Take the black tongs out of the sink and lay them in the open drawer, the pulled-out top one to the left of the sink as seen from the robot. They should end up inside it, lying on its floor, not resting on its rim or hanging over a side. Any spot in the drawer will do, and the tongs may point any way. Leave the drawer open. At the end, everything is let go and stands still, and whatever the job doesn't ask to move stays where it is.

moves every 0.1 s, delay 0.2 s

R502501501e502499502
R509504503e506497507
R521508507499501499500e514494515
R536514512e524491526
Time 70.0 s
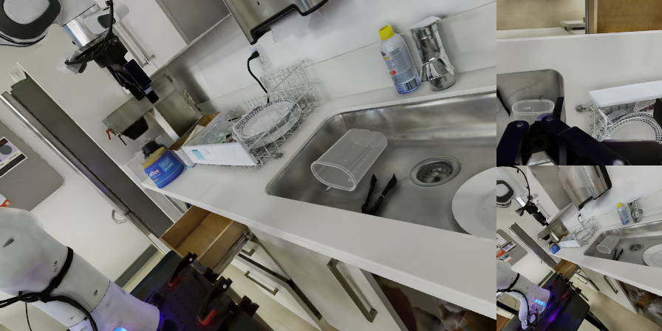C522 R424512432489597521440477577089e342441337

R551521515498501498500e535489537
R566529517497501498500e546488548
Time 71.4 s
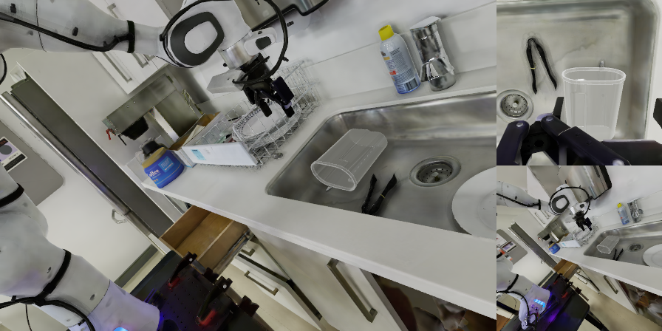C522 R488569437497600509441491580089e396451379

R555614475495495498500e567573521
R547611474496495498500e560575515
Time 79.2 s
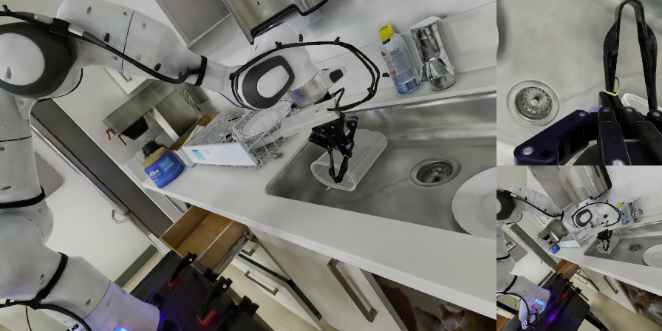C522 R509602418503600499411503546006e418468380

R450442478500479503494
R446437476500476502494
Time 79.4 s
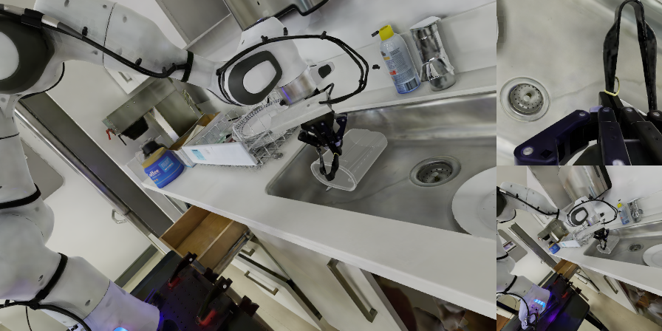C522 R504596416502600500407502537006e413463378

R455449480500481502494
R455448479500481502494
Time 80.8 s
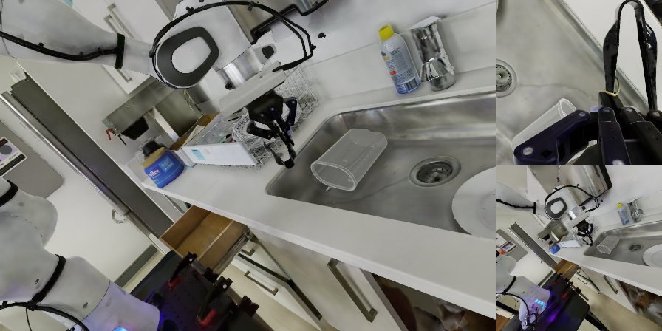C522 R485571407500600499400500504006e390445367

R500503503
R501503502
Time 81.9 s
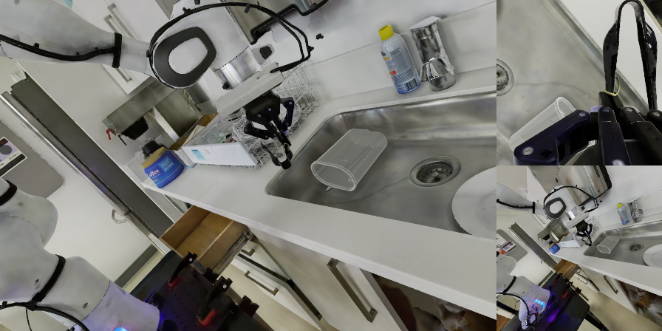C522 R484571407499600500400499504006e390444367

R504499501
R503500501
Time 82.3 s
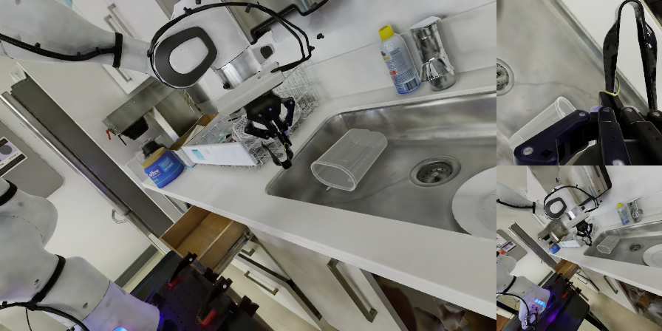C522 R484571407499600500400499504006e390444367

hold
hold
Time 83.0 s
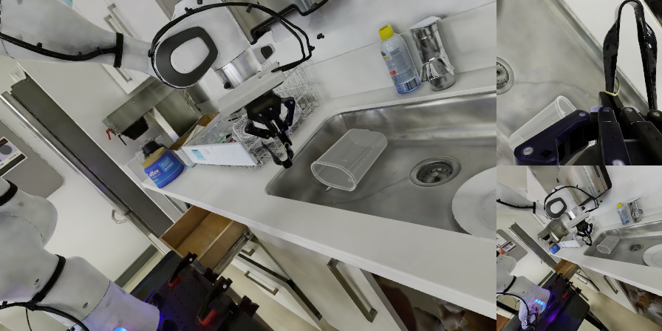C522 R483572409499600500400499502006e390445368

R416529588499485499494e485500527
R397532590499483499494e480500529
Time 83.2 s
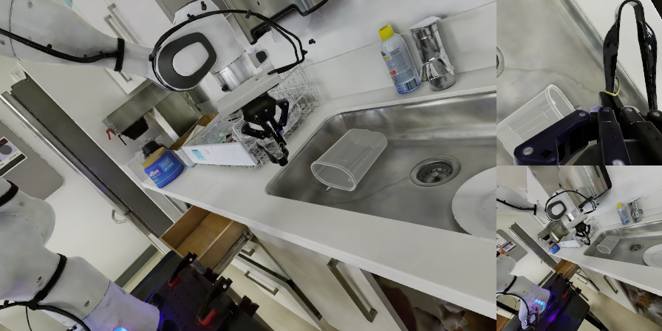C522 R478574419499600500400499496006e390445370

R422523560499488499494e483499520
R412523554499487498494e480499519
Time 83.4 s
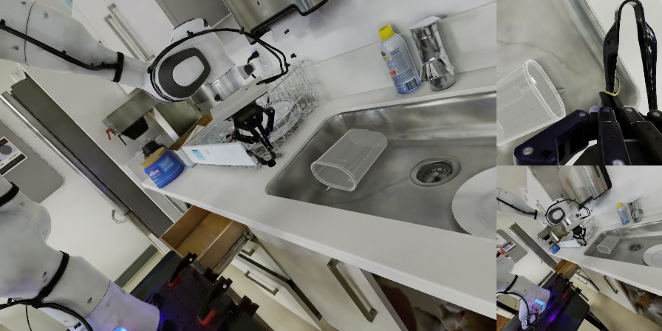C522 R466578434499600500401499487006e388446375

R401524550499485498494e476499519
R378528551499482498494e470499522
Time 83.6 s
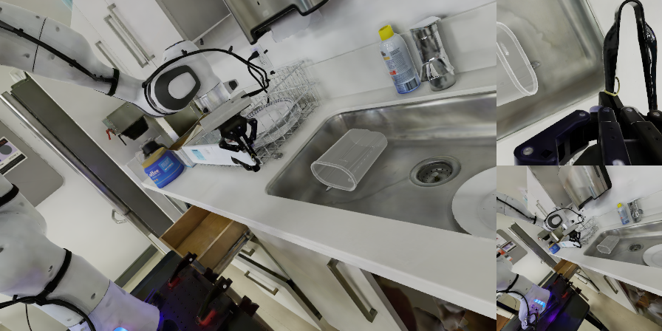C522 R452583447498600500402499478006e386446379

R403522535499486498494e475499516
R396522527500486498494e472499515
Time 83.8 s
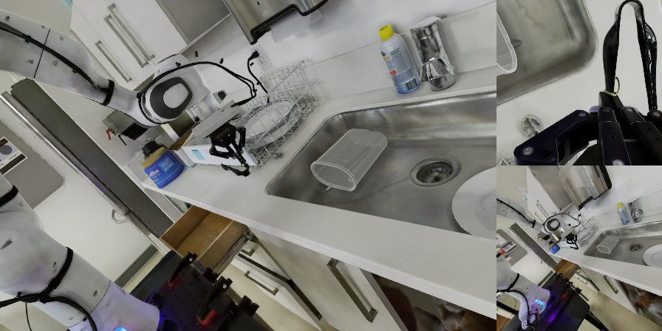C522 R438586455498600500404499470006e383446383

R394522516500485498494e471499512
R384523508500483498494e467499512
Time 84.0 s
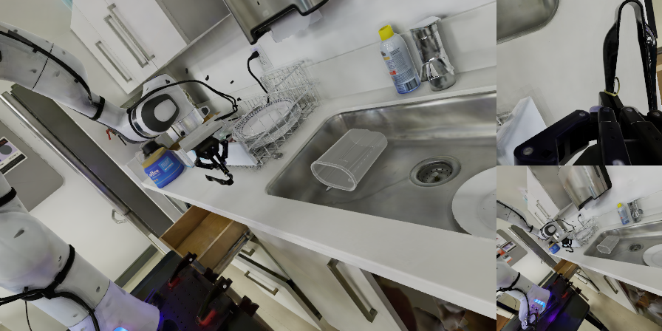C522 R420590464498600500408498462006e379446387

R379523500500482498494e465499511
R388521492500483498494e466499508
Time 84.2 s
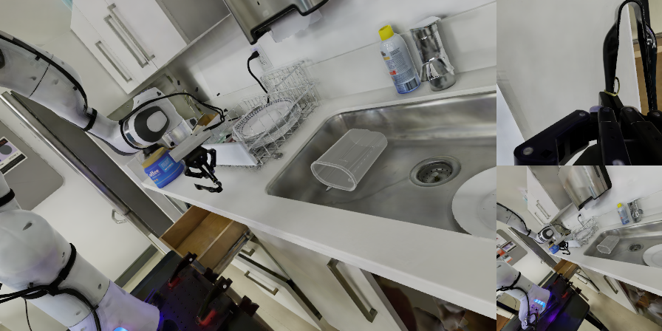C522 R404593468498600500411498454006e375447389

R407517485500486498494e470499504
R432512483500489498494e477498501
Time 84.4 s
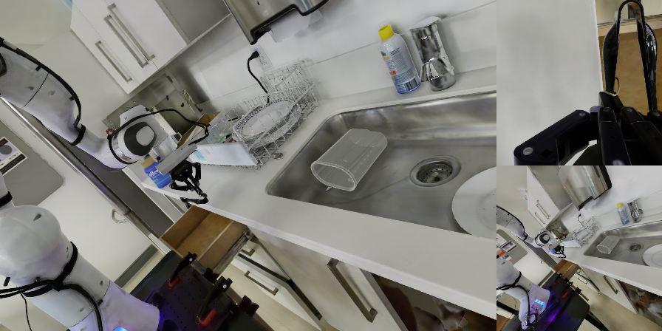C522 R385597469498600500416498445006e370447392

R458507485501493498494e485498498
R482503488501497497494e492498496
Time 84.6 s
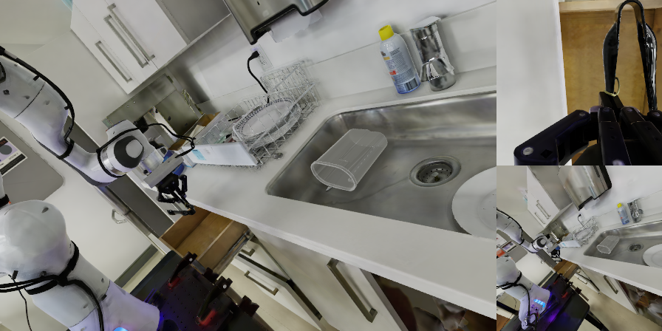C522 R369600468498600499421498439006e365447393

R496500491
R502499493
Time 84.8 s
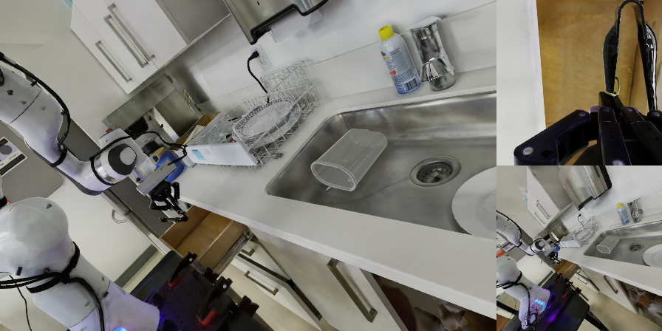C522 R362601467498600500424498436006e363447394

R502499493
R501499493
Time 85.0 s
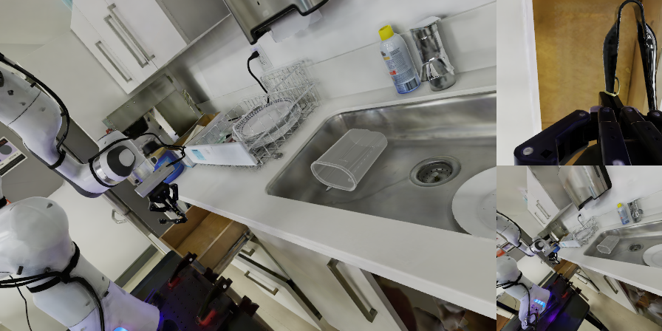C522 R361602467498600500424499435006e363447394

R500499493
R499498494
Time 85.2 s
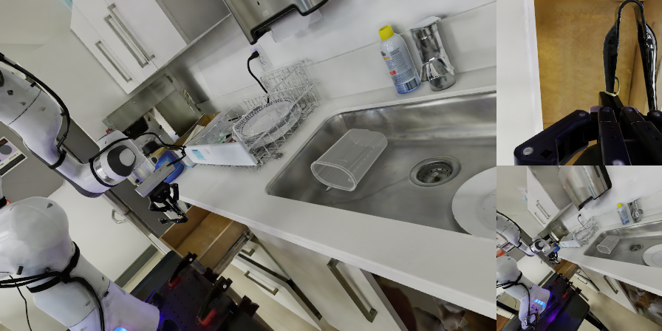C522 R362602467499600500424499435006e363447394

R499497495
R499496497
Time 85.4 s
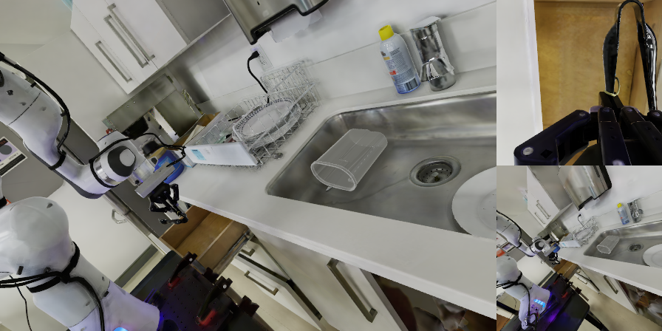C522 R362602466500600500424500435006e363447394

R500496499
R501496500
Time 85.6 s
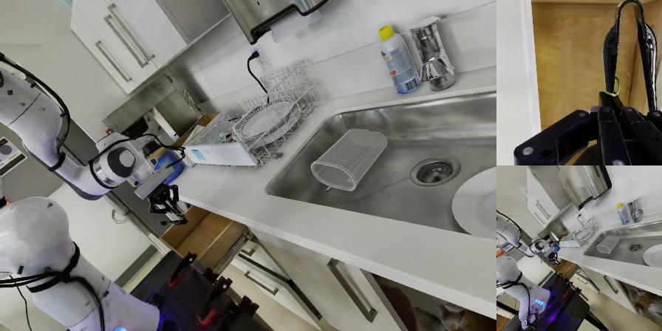C522 R362602465500600500424500436006e362447394

R501498500
hold
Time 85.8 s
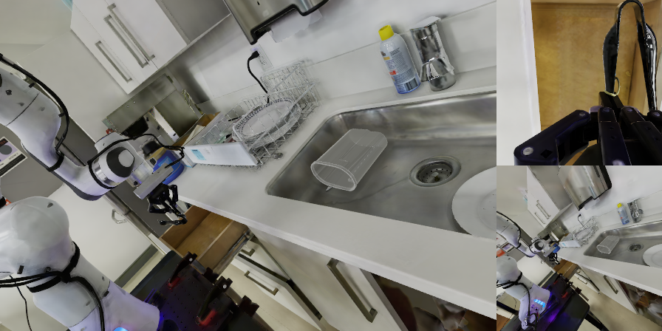C522 R362602465500600500424500436006e362447393

hold
hold
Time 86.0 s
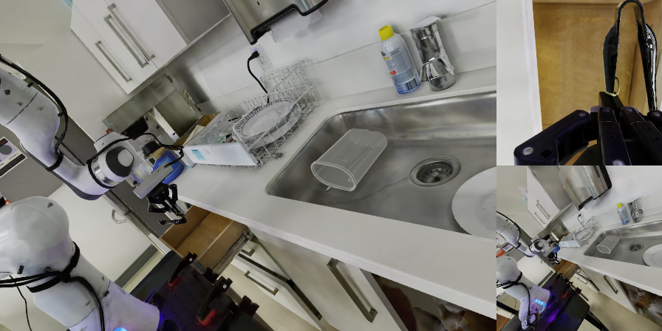C522 R362601465500600501423501436006e362447393

hold
R495514505
R491527510
R487541515
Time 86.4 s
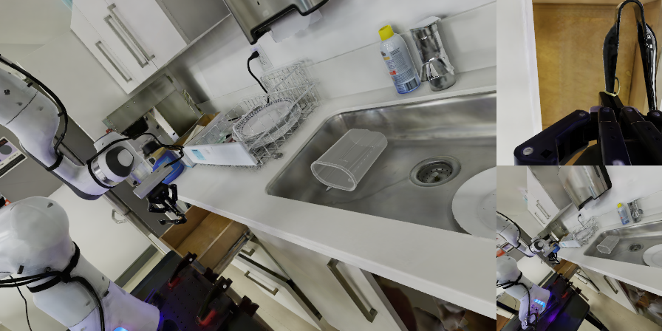C522 R362601465500600501423501436006e362447393

R485551520
R486554523
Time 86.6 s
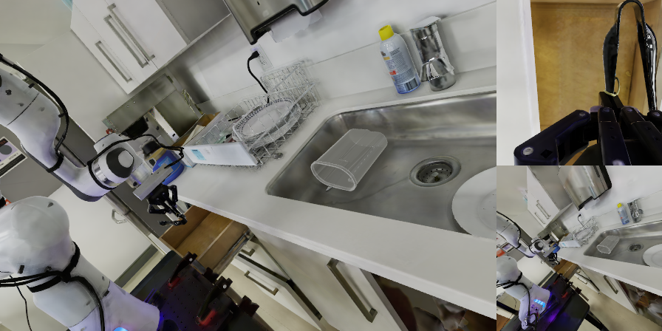C522 R361603465501600501424501435006e362448394

R488557524
R490558523
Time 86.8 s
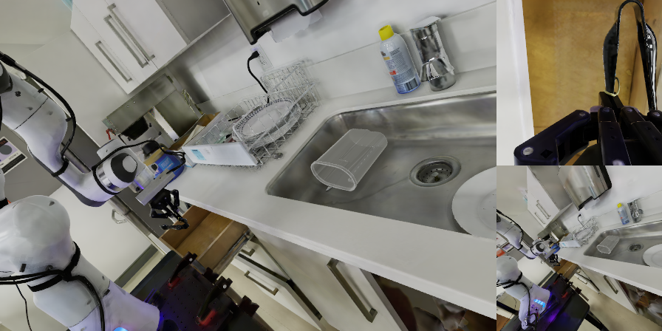C522 R358608466501600501424501435006e361451400

R491556522
R493557519
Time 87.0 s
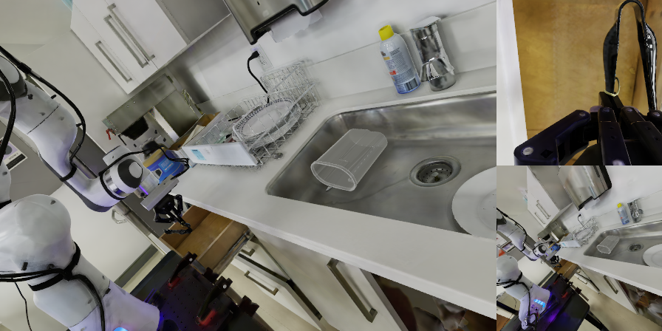C522 R357615468501600500424501435006e361455406

R494558517
R495557516
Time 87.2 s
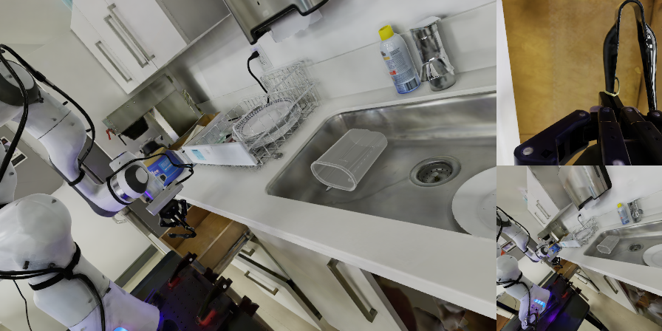C522 R355622470500600500424500435006e360460412

R496554513
R498549512
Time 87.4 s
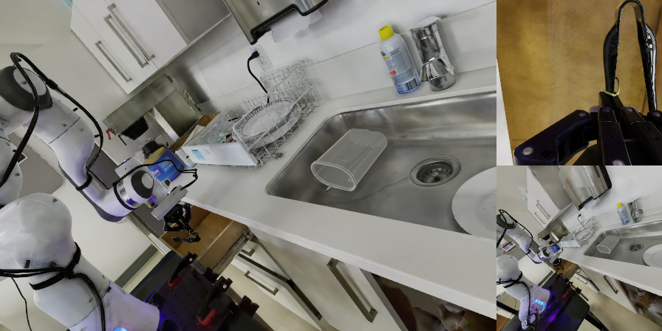C522 R355628471500600500424500435006e359466417

R499542510
R499536509
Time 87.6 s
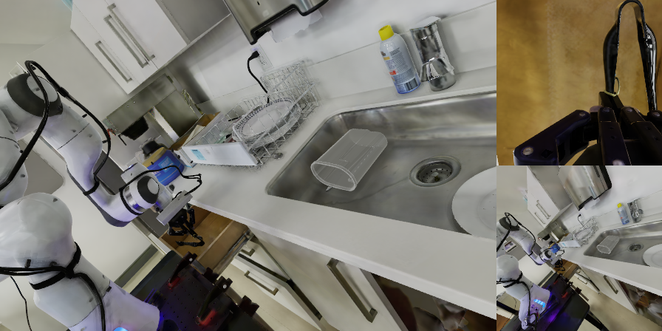C522 R354635472500600500424500435006e359471421

R499530508
R499526507
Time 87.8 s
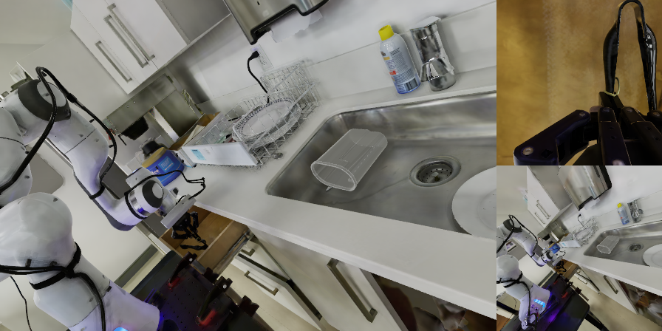C522 R354640472500600500424500435006e358475424

R499523506
R499522505
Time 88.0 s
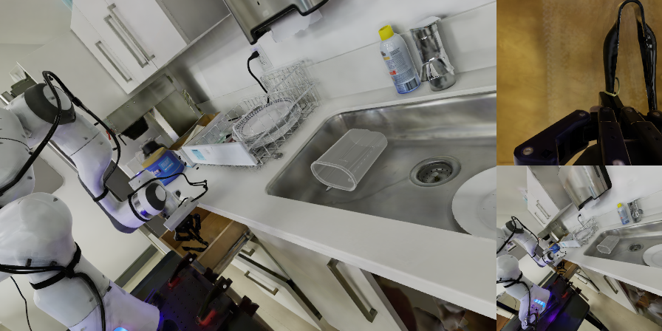C522 R354643473500600500424500435006e358478426

R499521505
R499521505
